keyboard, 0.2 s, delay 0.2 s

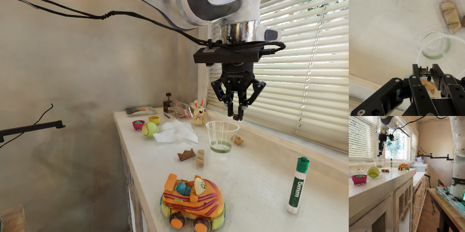R 167 121 452, 11 99 12, -77 0 64, 25. Camera 281, 0 28 96, 100 1 0

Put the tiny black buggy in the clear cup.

> a6 f11 w7 k1 j1 x25
